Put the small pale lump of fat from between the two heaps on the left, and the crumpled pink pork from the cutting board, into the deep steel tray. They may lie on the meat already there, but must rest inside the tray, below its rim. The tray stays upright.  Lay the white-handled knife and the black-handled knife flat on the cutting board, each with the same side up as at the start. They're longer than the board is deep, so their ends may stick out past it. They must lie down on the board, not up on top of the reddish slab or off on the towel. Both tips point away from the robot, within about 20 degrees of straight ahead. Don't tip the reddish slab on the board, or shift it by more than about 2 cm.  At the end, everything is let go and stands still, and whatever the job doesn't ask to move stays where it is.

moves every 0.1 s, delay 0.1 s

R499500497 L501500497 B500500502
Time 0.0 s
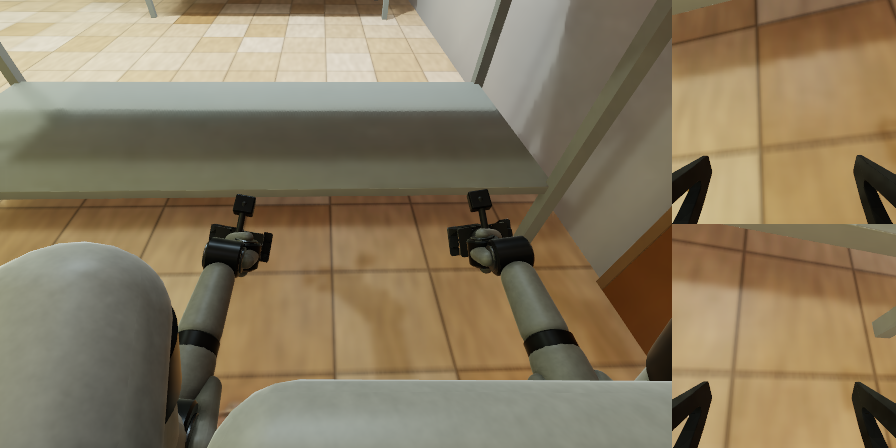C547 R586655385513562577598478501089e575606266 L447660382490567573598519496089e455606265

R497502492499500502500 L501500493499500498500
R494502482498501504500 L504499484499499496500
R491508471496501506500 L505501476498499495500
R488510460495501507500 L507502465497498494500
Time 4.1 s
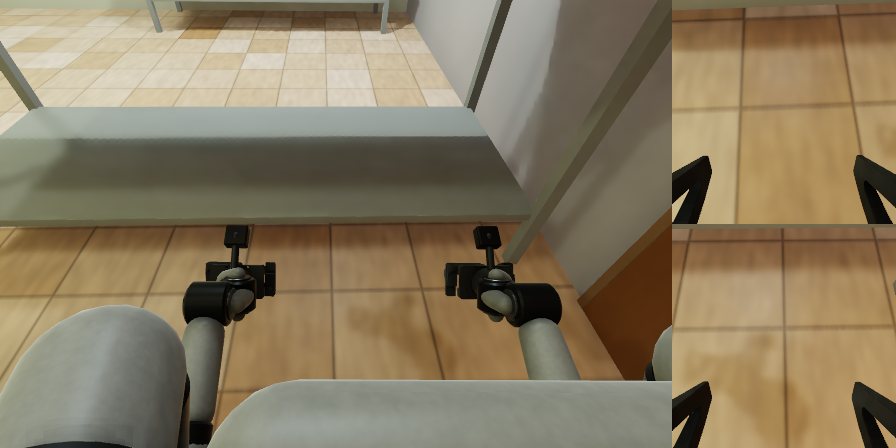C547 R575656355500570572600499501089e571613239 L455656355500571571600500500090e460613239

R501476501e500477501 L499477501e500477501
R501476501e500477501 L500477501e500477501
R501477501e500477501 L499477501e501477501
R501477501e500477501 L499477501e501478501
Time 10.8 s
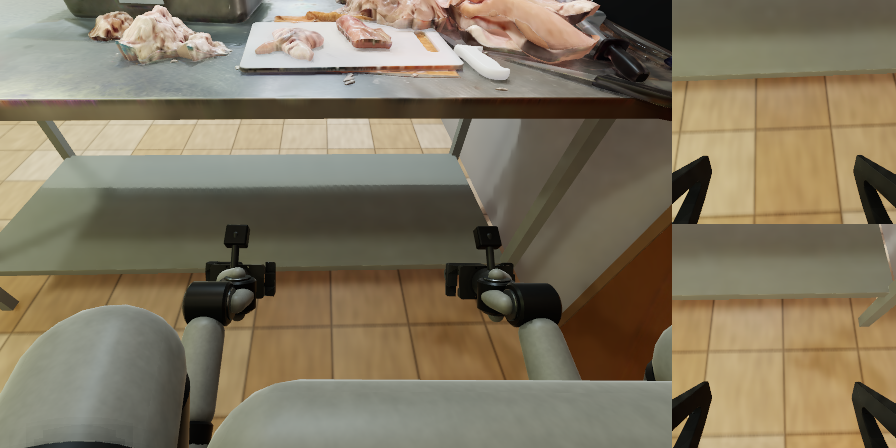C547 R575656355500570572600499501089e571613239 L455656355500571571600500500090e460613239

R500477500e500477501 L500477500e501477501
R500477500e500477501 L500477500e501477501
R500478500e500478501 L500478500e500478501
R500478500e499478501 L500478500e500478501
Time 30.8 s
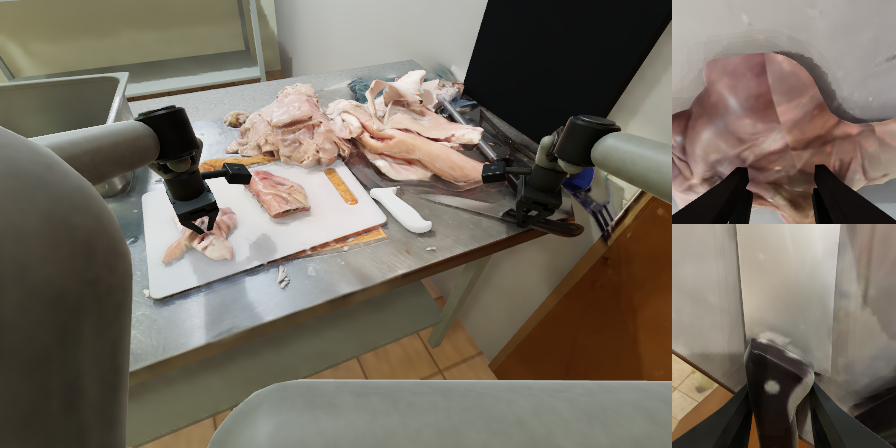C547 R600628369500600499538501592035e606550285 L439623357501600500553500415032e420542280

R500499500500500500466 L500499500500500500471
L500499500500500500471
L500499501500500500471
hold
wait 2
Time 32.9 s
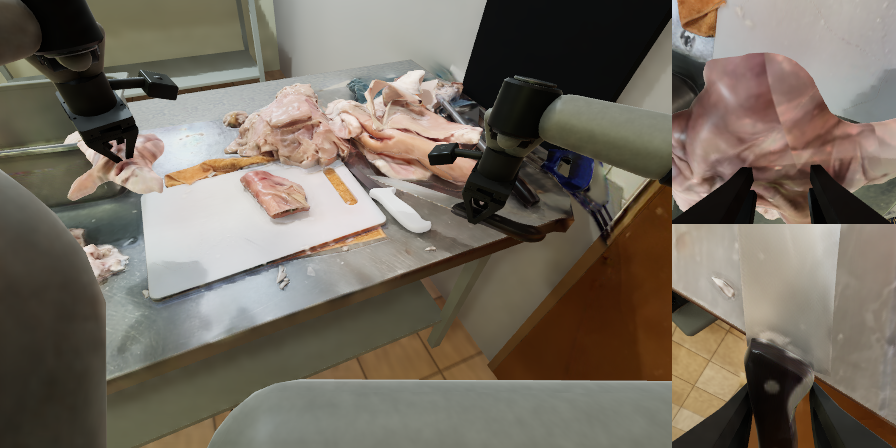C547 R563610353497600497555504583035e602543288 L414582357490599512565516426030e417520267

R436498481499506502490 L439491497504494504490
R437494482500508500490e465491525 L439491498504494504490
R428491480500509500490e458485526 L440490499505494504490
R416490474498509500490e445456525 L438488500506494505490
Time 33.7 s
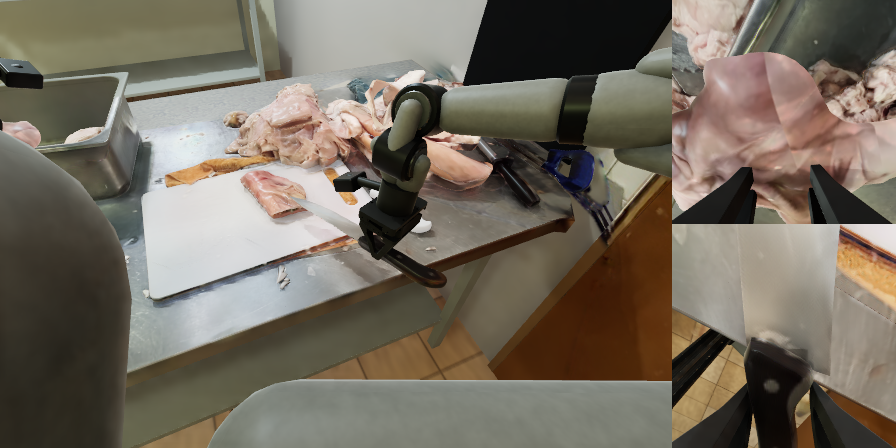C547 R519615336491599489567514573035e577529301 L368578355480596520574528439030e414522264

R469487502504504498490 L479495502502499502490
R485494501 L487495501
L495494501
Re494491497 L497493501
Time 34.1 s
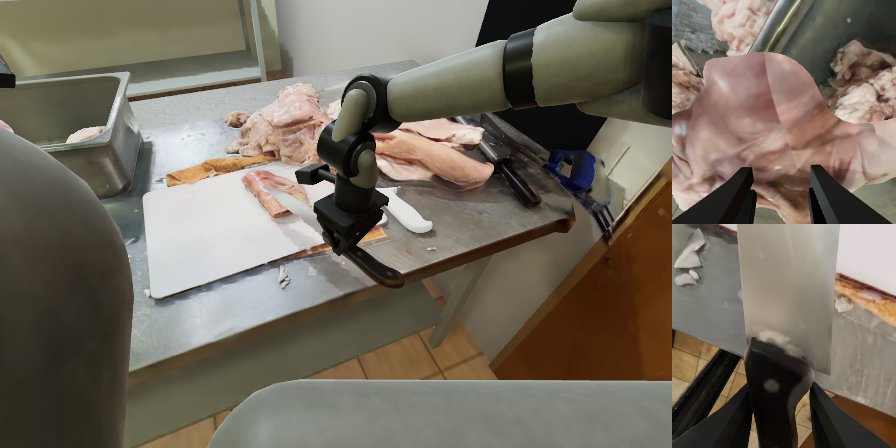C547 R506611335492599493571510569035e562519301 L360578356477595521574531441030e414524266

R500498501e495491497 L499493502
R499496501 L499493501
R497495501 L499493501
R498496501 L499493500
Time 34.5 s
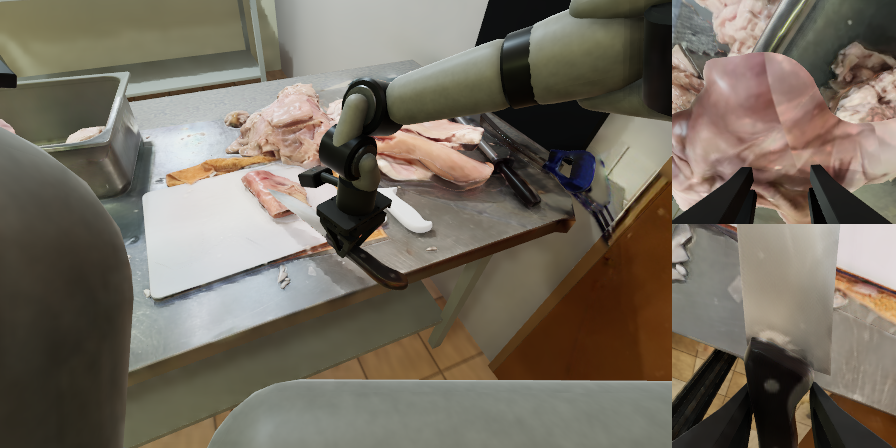C547 R507612335494600493572509569035e561518301 L360578356477595522574531440030e414524267

R499496501 L498493500
R499498501 L498494500
L499496500
L500497500
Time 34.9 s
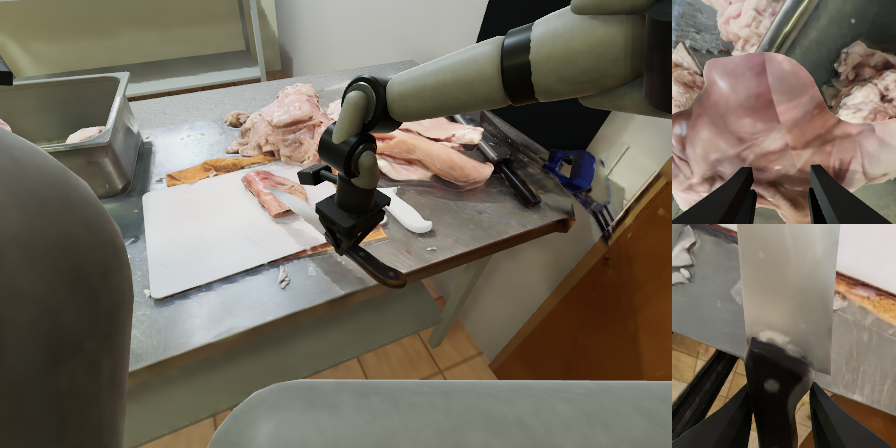C547 R507611336493600494572509569035e561517301 L359577356477595522574532441030e414524266

L500498500
L501497501
L501498500
hold
hold
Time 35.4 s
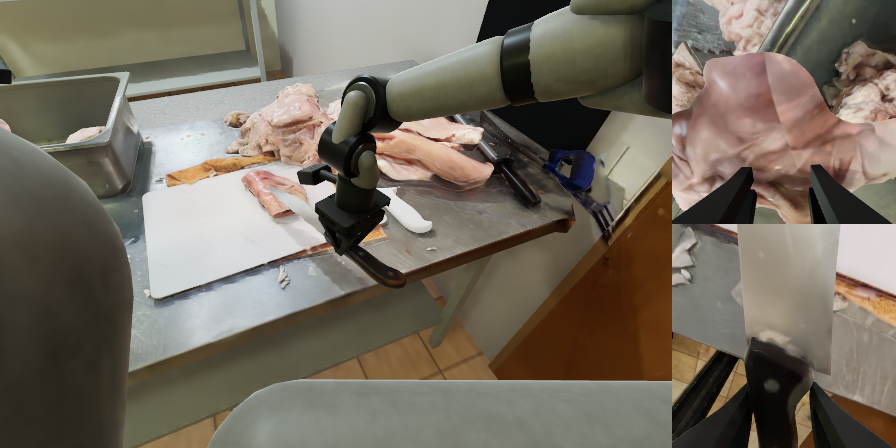C547 R507611336493600494572509569035e560517301 L359576356476595522574532441030e414524266

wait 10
B500506498
B501511497
B501516496
B501519496
B501520496
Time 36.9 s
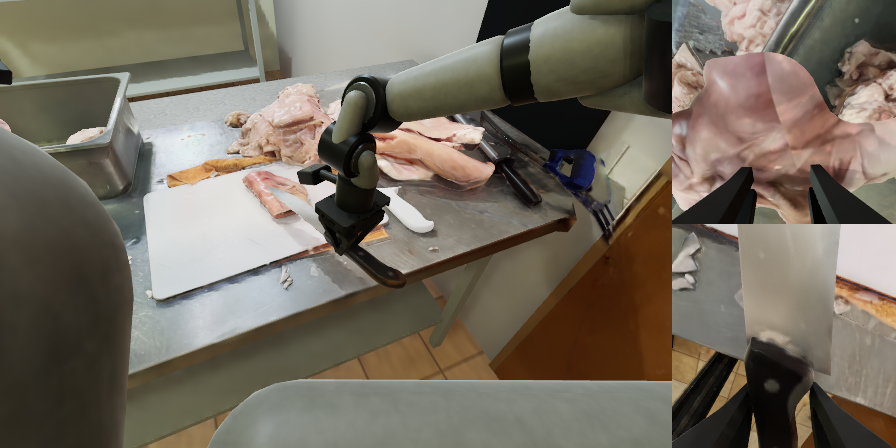C547 R507611336493600494572509569035e560517301 L359577356476595522574532441030e414524266

B501520496
B501520495
B501519495
B501519495
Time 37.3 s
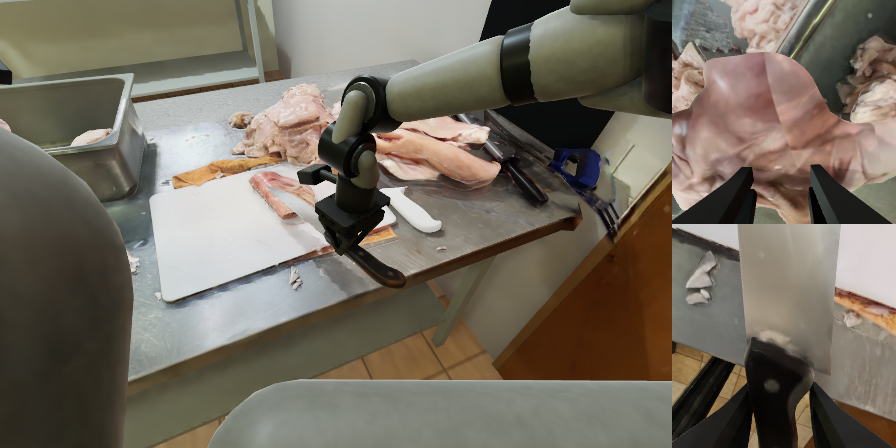C547 R507611336493600494572509569035e560517301 L359577356476595522574532441030e414524266

B501519495
B501520496
B501520496
B502520496
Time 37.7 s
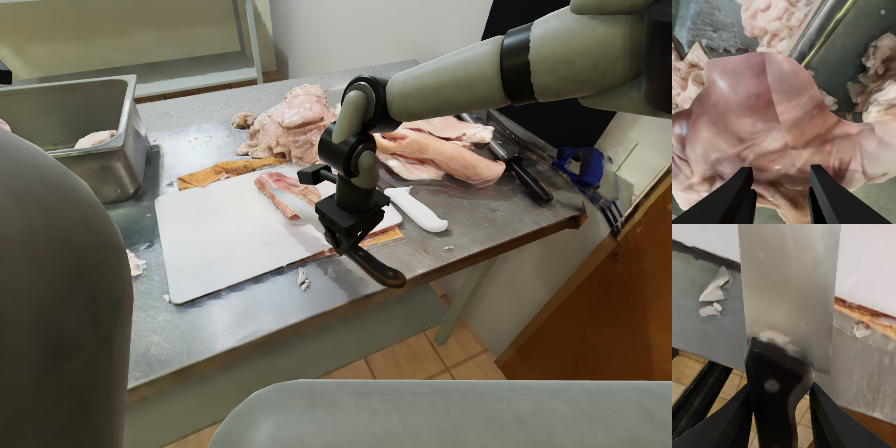C547 R507611336493600494572509569035e560517301 L359577356476595522574532441030e414524266

B502520496
B502520495
B501520495
B501520495
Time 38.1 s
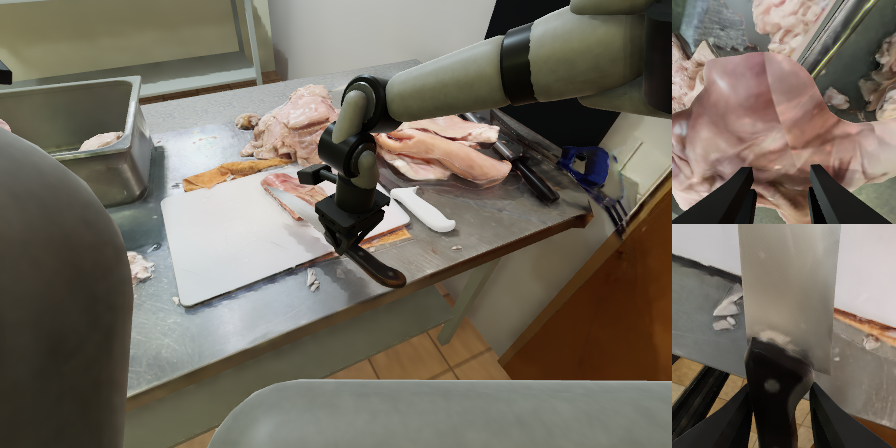C547 R507611336493600494572509569035e560517301 L359577356476595522574532441030e414524266

B501520495
B501520496
B501520496
B501519496
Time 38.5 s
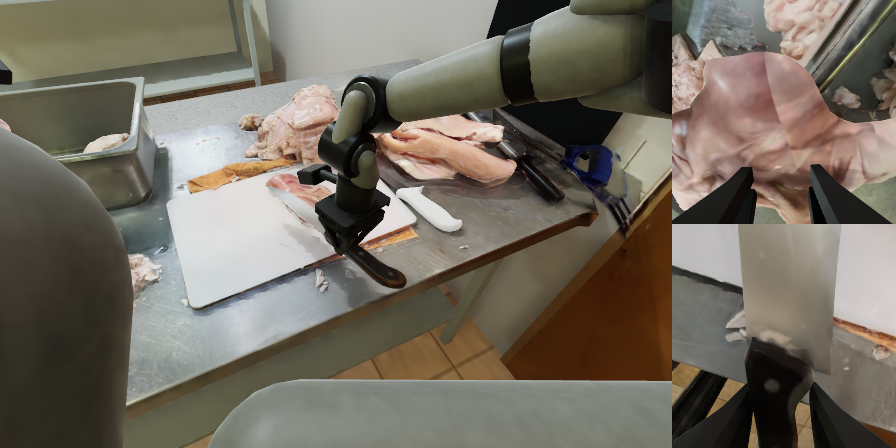C547 R507611336493600494572509569035e560517301 L359577356476595522574532441030e414524266

B501519496
B501519495
B501520495
B501520495
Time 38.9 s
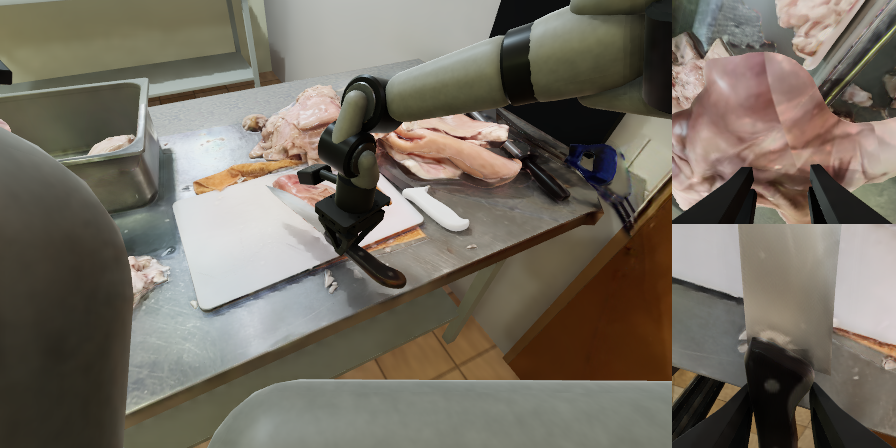C547 R507611336493600494572509569035e560517301 L359577356476595522574532441030e414524266

B502520496
B502520496
B502520496
B501520495
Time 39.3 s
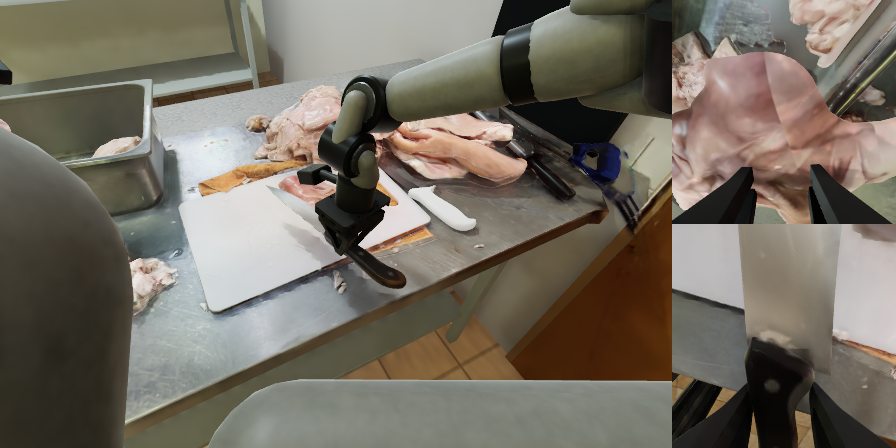C547 R507611336493600494572509569035e560517301 L359577356476595522574532441030e414524266

B501520495
B501520495
B501520496
B501520496
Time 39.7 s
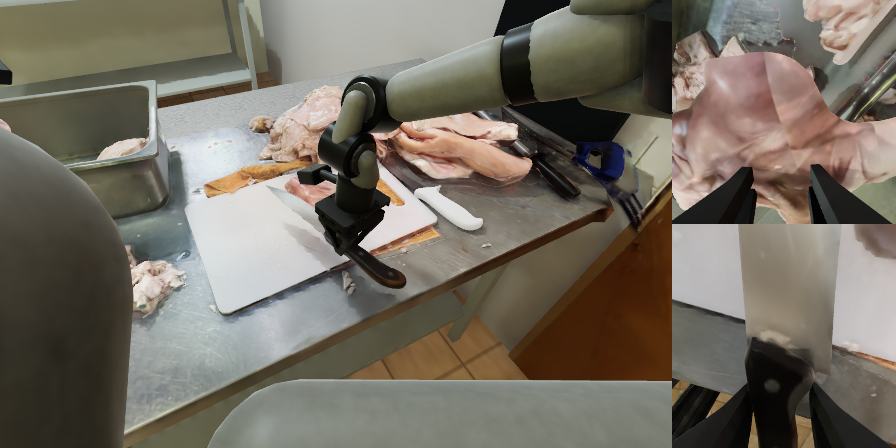C547 R507611336493600494572509569035e560517301 L359577356476595522574532441030e414524266

B501519496
B501519495
B501519495
B501520495
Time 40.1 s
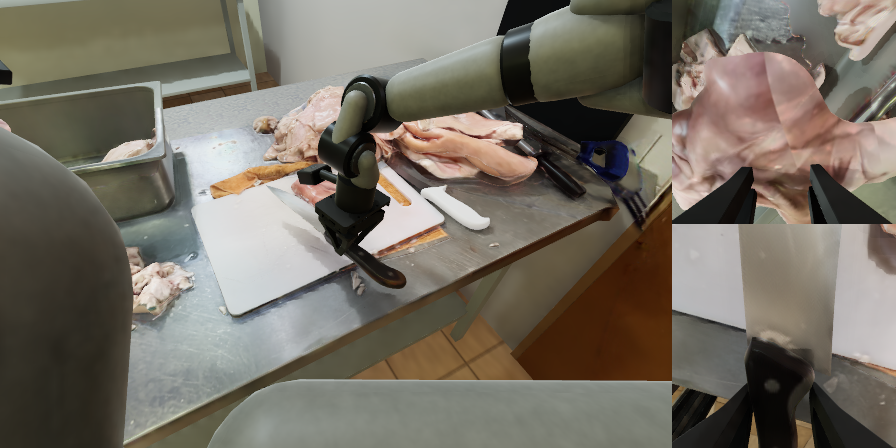C547 R507611336493600494572509569035e560517301 L359577356476595522574532441030e414524266

B501520496
B501520496
B501520496
B501520495
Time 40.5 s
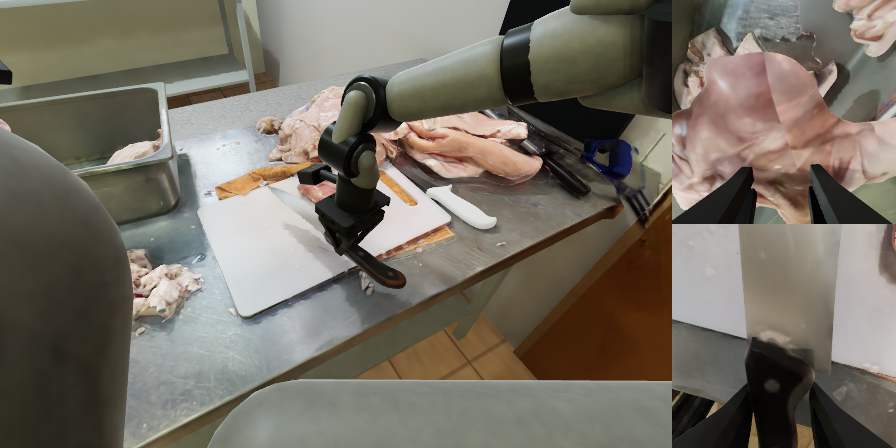C547 R507611336493600494572509569035e560517301 L359577356476595522574532441030e414524266

B502520495
B502520495
B502520495
B501520496
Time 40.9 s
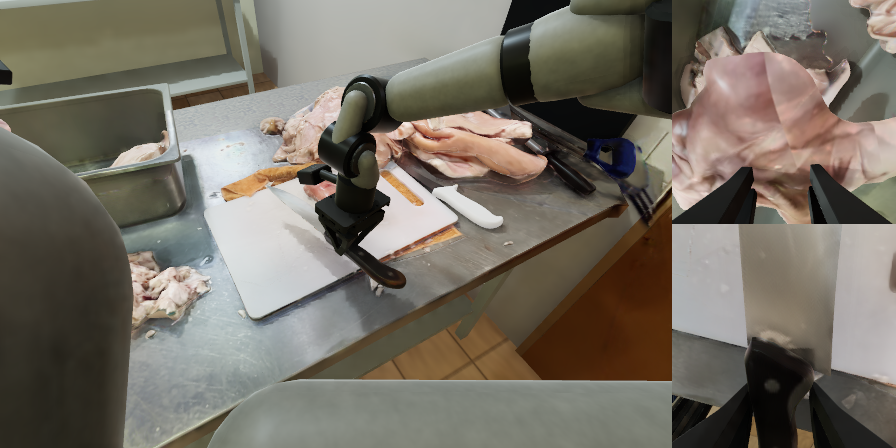C547 R507611336493600494572510569035e560517301 L359577356476595522574532441030e414524266

B501520496
B501519496
B501519496
B501519495
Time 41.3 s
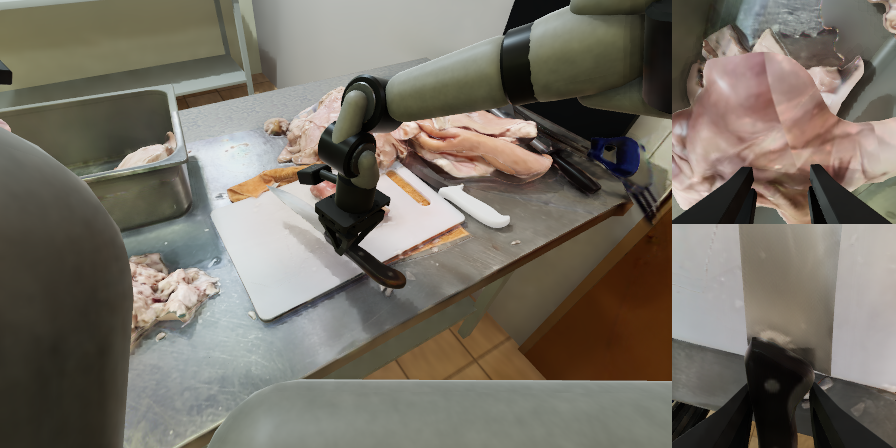C547 R507611336493600494572510569035e560517301 L359577356476595522574532441030e414524266

B501520495
B501520495
B501520496
B501520496
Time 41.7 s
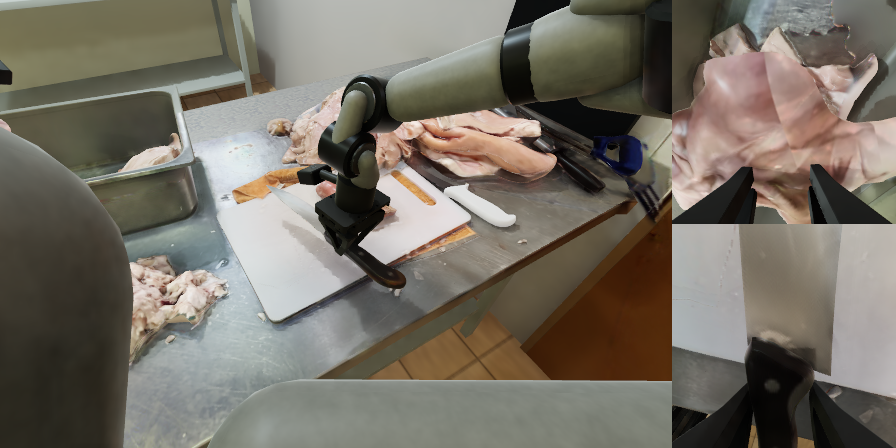C547 R507611336493600494572510569035e560517301 L359577356476595522574532441030e414524266

B501520496
B501520496
B501520495
B501520495
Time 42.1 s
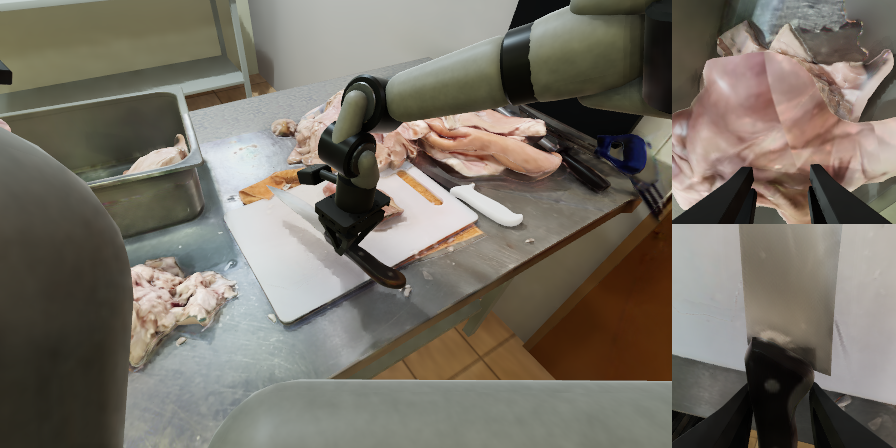C547 R507611336493600494572510569035e560517301 L359577356476595522574532441030e414524266

B501520495
B501520496
B501520496
B501520496
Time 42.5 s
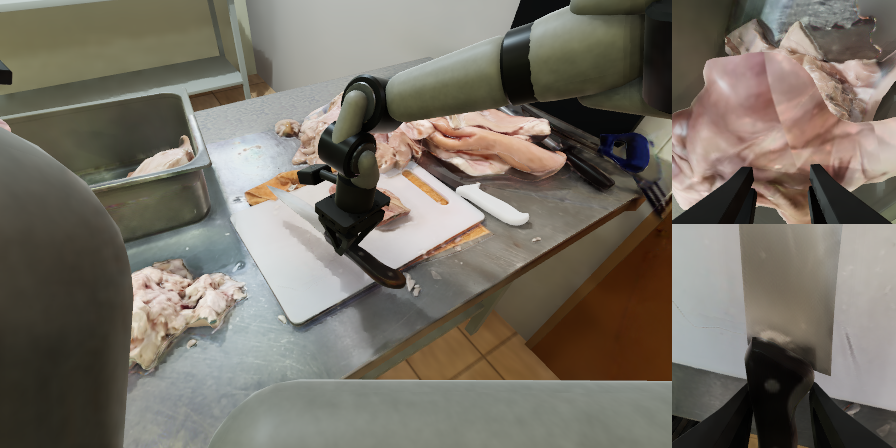C547 R507611336493600494572510569035e560517301 L359577356476595522574532441030e414524266

B501520495
B501519495
B501519495
B501514497
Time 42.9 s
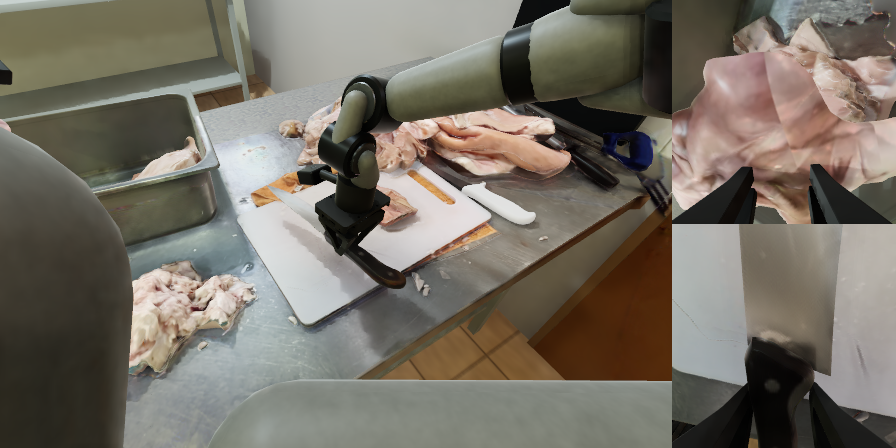C547 R507611336493600494572510569035e561517301 L359577356476595522574532441030e414524266

B501510499
B501505499
hold
hold
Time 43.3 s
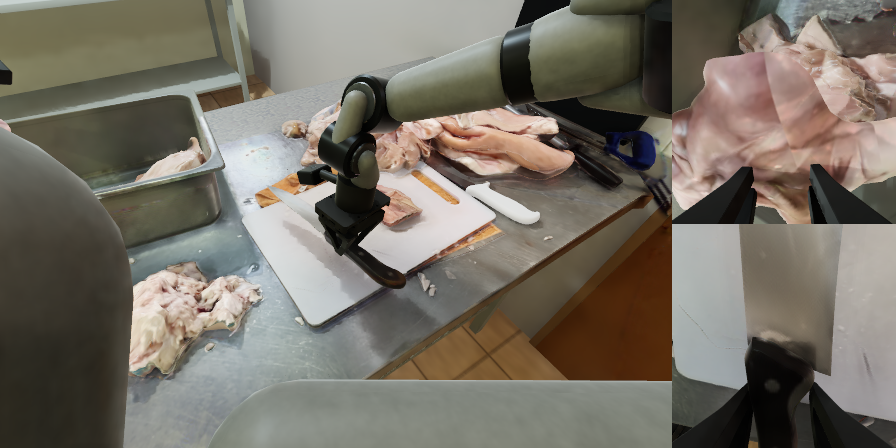C547 R507611336493600494572510569035e560517301 L359577356476595522574532441030e414524266

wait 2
R500501500 L500504500
R500504500 L500509500
R499513501 L500522499
R499521502e487500500 L500531500
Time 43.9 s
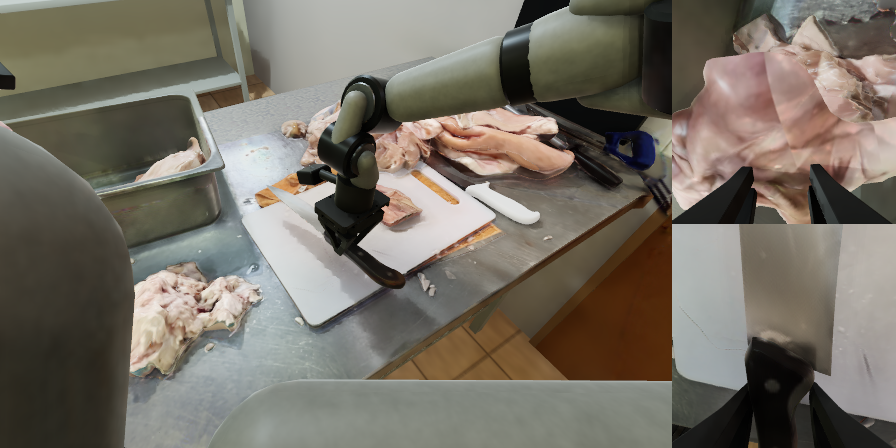C547 R506612336493600494572509569035e560518301 L359579356477595522574531441030e414525266

R500524499e484499500 L501534500
R498518500 L501532501
R493509503 L501523502
R498509501 L501513503
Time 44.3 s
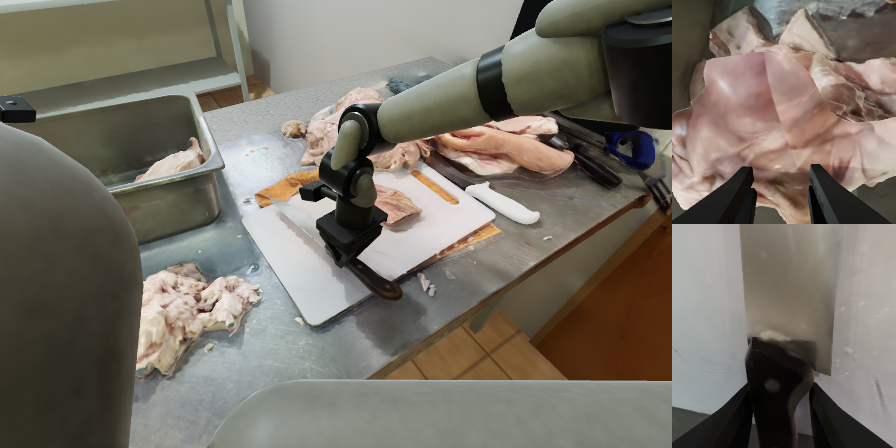C547 R507621336493600494572509569035e556519302 L359593355477595521575531441030e413529267

R500505499e494496499 L500503503
Re494493498 L498499502
R499497501 L499497502
R496495503 L499497502
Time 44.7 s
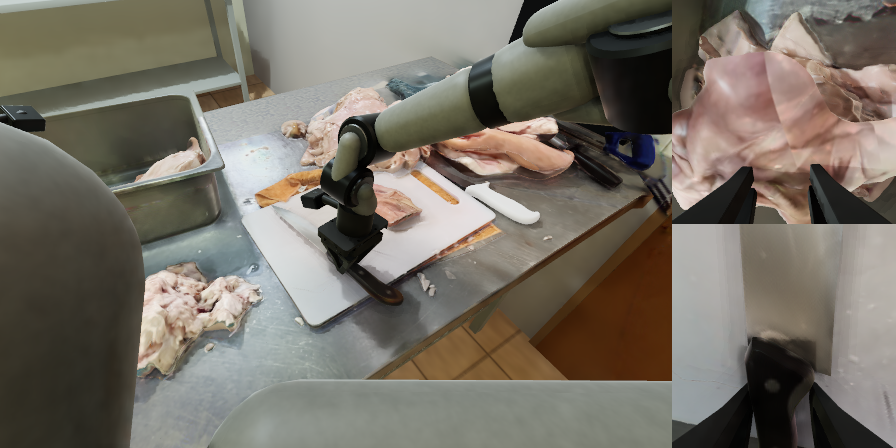C547 R508624335494600493572509569035e554520302 L360595355477595521574531441030e413531268

R497497502 L499497502
R497497501 L499497502
R498498500 L499497501
R498498500 L499497501
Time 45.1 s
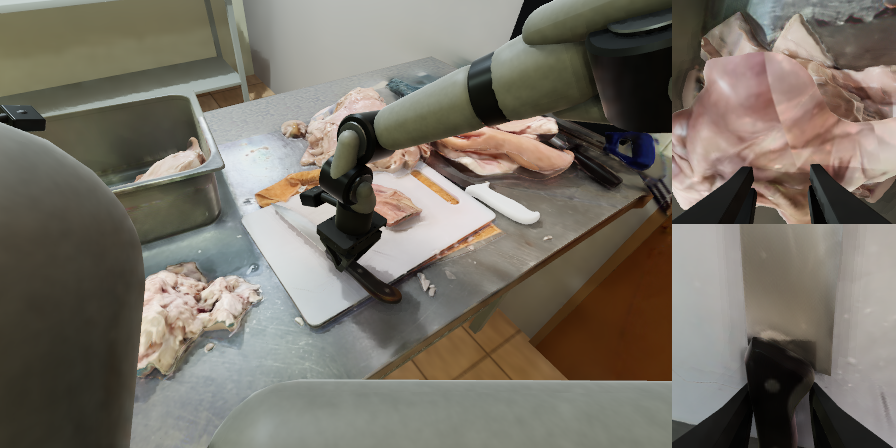C547 R507623336493600493572509569035e554520302 L360595355477595521574531440030e413531268

R499498500 L499497501
R499498500 L499497500
L499498500
L500498500
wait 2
R500501500500500501490 L500502500
R500503501 L500505500
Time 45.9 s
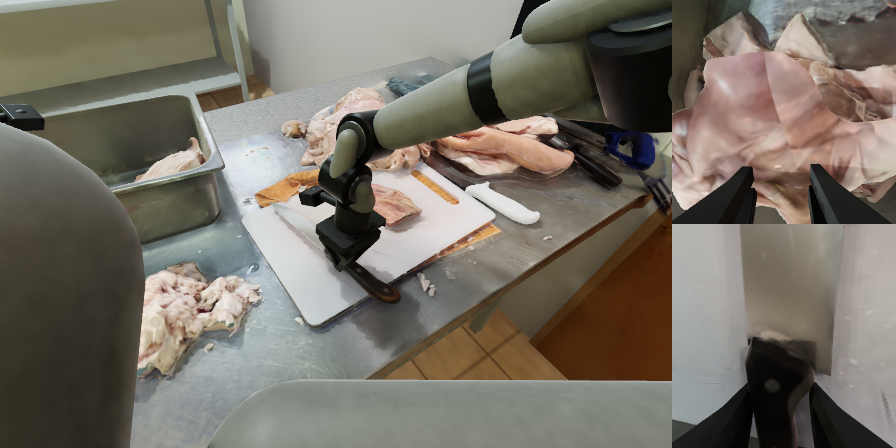C547 R506623336493600494572510569035e554520302 L360595355477595522574532441030e413531268

R501504500 L501506500
R502503500 L501508500
R502502500e495495498 L501509501
R503501501e494494498 L501509501
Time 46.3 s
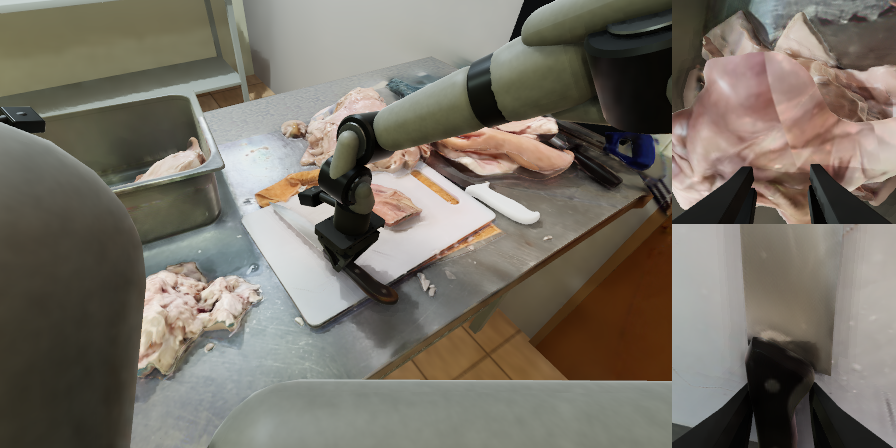C547 R506624336491599494572511569035e554520302 L359596355477595522574532441030e413531268

R500500500500500500490 L500500500
R500500500 L500500500
hold
R502500499 L502503500
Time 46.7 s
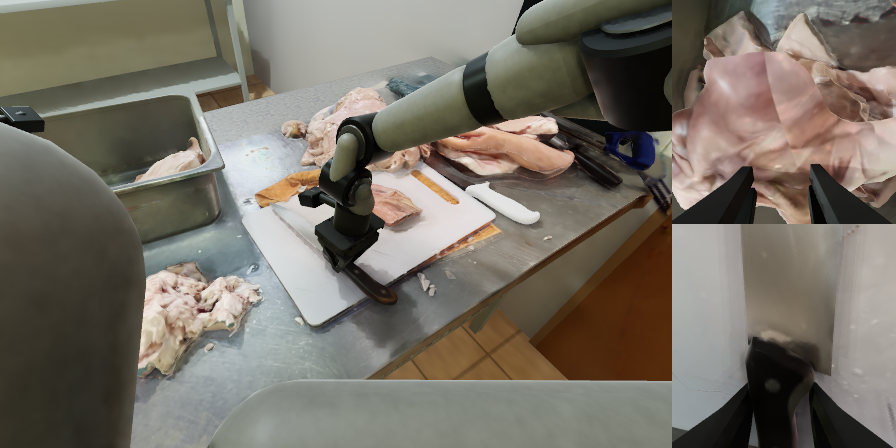C547 R506624336491599494572511569035e552519301 L359596356477595523574532441030e413531268

R502500500500500499522 L502503500500500500524
R502500500500500499522 L501502500500500500524
R502500499500500499521 L500501500500500500521
L501502499
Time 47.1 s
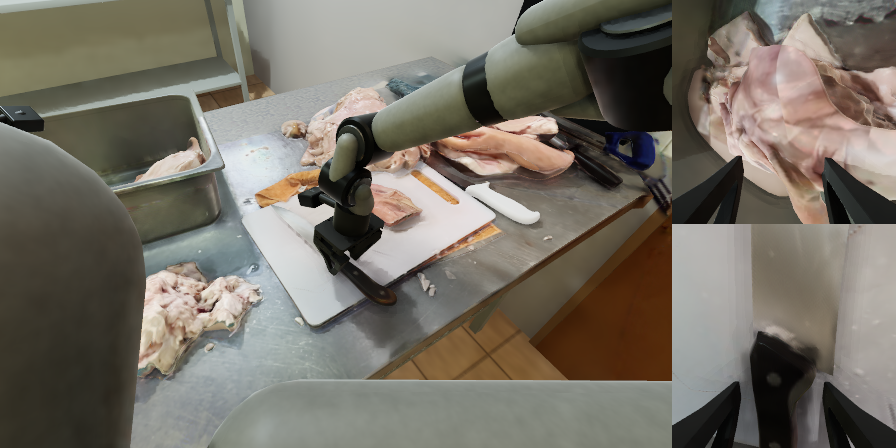C547 R506624336491599494572511569053e552519301 L359596356476594523574533441050e413531268

L503502499
L502502499
hold
hold
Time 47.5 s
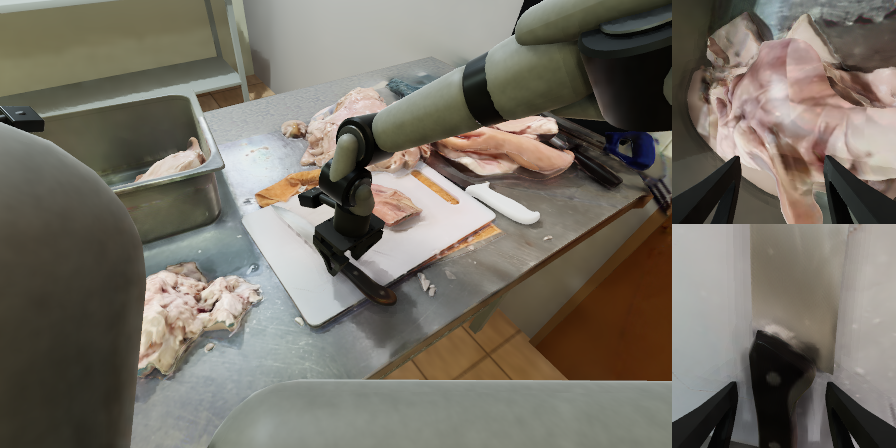C547 R506624336491599493572511569055e552519301 L359596356476594523574533441052e413531268

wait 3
R500494500 L501495499
R500489500 L501491498
R500475501 L502479497
R501465500 L504472495
R512454507 L512461490498502500500
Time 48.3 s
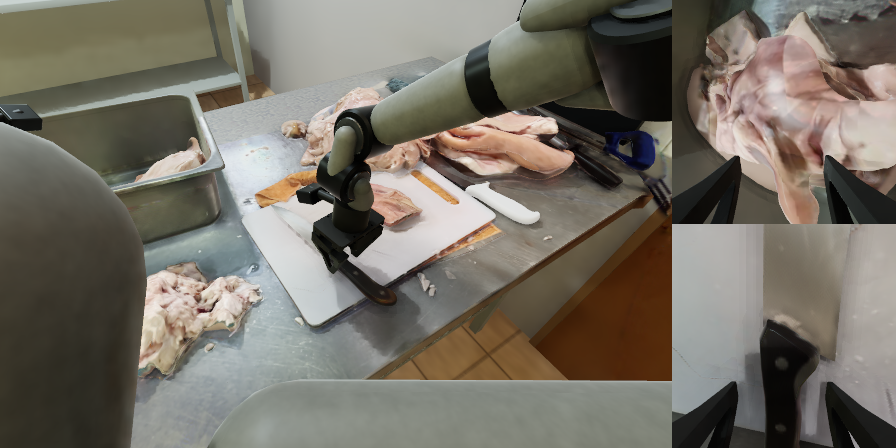C547 R505619335492599494571510569055e553516300 L360593355477594523574533441052e413529266

R524451511 L519455485497505500500
R543468518501501499500 L528466477494510499500
R554487523 L533479472492513498500
R560500521500501499505 L537491469491516497505
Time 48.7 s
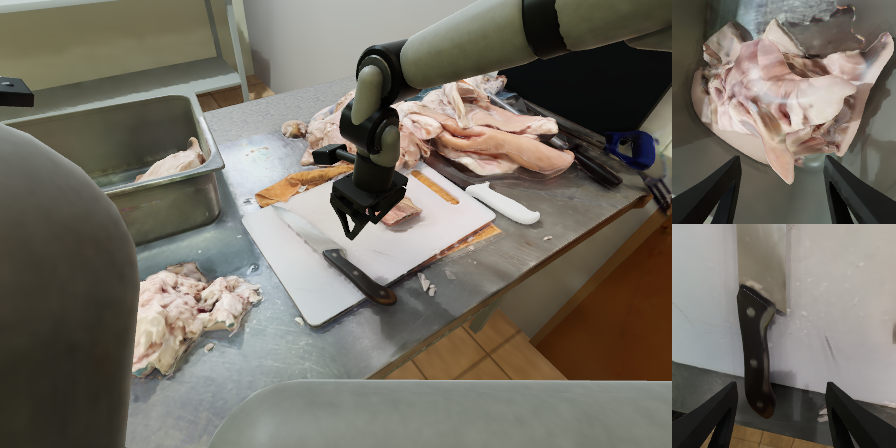C547 R515605341492600496571508570055e558507295 L369581348480596519567528432052e413519257

R561504520499502499505 L539494470492517497505
R560503521500502498505e530507498 L539495469492518497505
R561503521e529508498 L538492471492518497500
R559504520499503500500 L538493469492518496500
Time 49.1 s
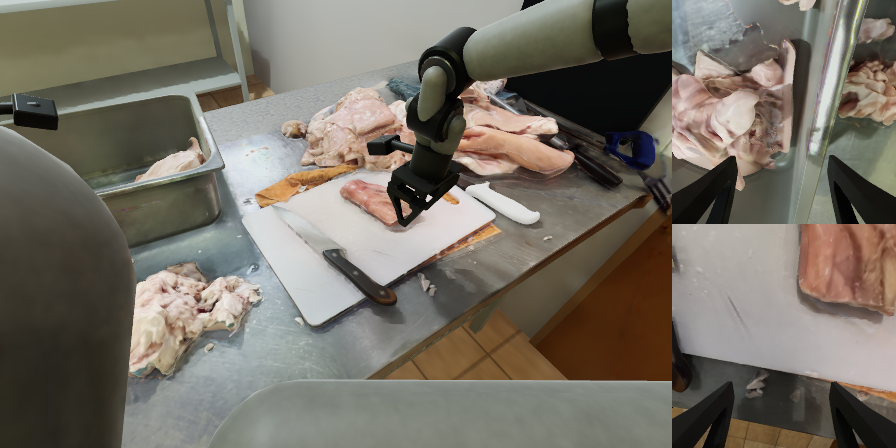C547 R539606350496600498571505570061e568508294 L386581337489599511549515414057e414511246

R559504521500503499500 L540495469493518496500
R558504521501501499505 L538502470494517495500
R558504520501501499505 L536509473494516495500
R559504520 L524525481495510497500
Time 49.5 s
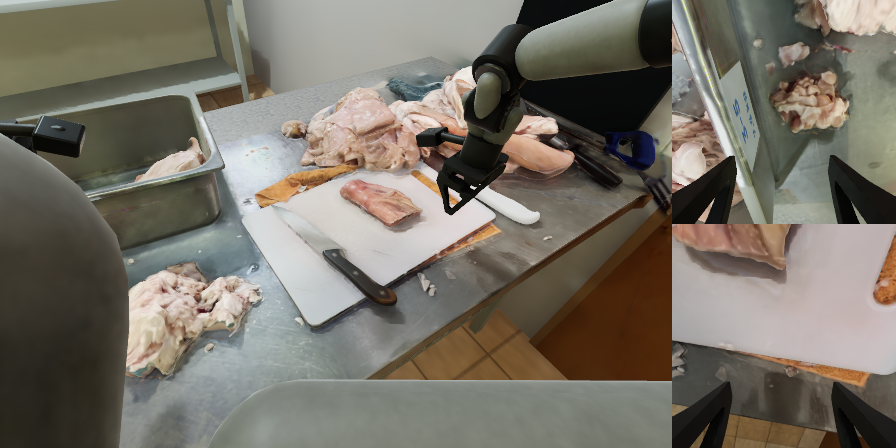C547 R561607359498600499572503569064e575511294 L402582325497600503526504404058e417506238

R558504521e513514503 L514538489497506499500
R555505519500501499500e511516505 L505543496500503500500
R552506517 L505547498
R542505513500501500505 L502537501
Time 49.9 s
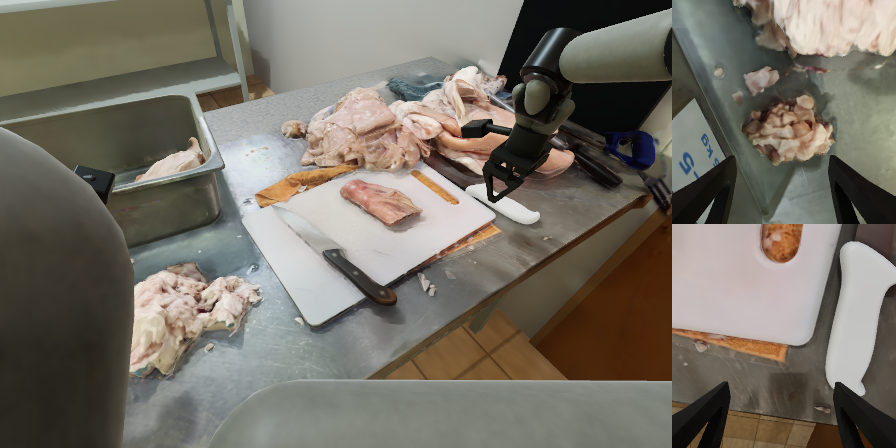C547 R584608368500600501573500568065e578516295 L407596320500600499520500402058e416507238

R535504511500501500505 L500530501
R517504507 L498519501
R509503504 L498512501
R501501501 L497504501
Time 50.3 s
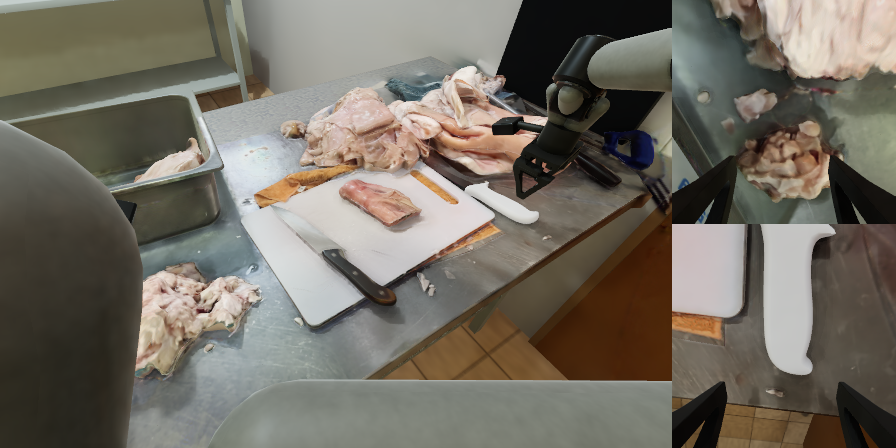C547 R598609373501600501574498567069e578520297 L409607320501600499518499402058e415511242

L496501501
L497500501
L497500501
L497499501
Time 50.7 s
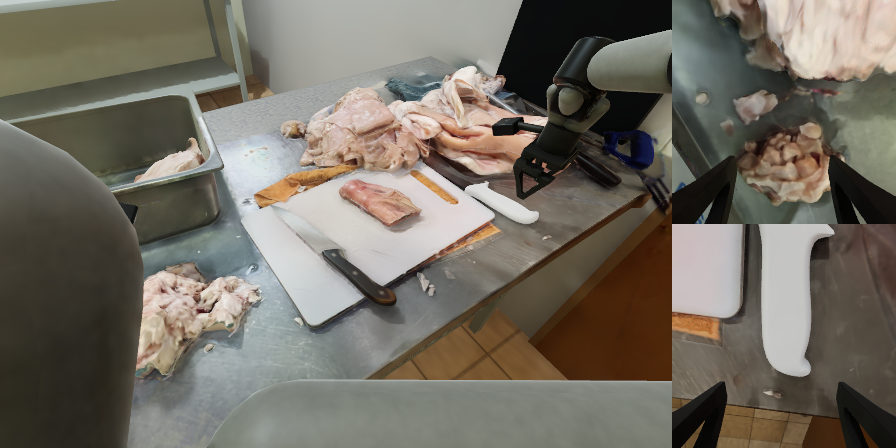C547 R598610373500600501574499567069e578521297 L408608320501600499518499402058e415511243

L497499501
L498499500
hold
hold
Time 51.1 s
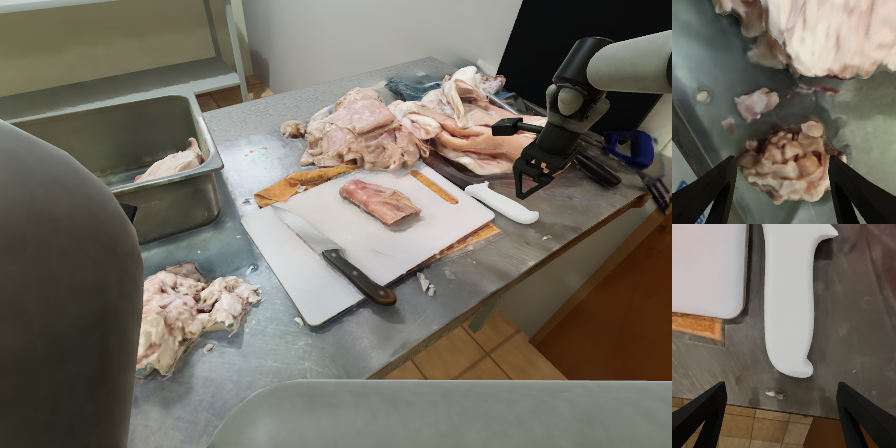C547 R598610373500600501574500567069e578522297 L408608320500600500518500402058e414512243

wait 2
R500504502 L500502504
R500508505 L500506507
R499520508 L500517514
R498530510500499499500 L501525518
R497536505 L502529514
